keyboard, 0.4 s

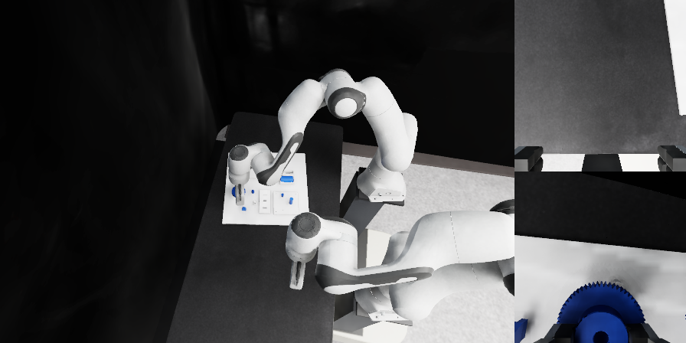R -81 1240 670, -5 100 -1, -8 1 100, 33. L 130 997 287, 4 100 -1, 18 0 98, 78. Camera 1298, 0 85 53, 100 0 0

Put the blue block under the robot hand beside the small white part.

R> f4 w1 x33
